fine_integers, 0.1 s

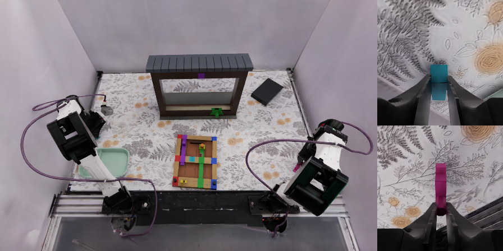R 161 -437 73, 16 -14 -98, -64 -77 0, 12. L 330 497 30, 18 -18 -97, -70 -72 1, 19. Camera -179 23 949, 51 2 -86, 0 -100 -2
16124,-43684,7340,28641,-10407,3111,1174,33042,49659,2990,27950,-11326,3585,1923

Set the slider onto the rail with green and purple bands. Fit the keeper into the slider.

16595,-44064,8413,28520,-10370,3574,0,33047,49666,2999,27951,-11330,3587,0
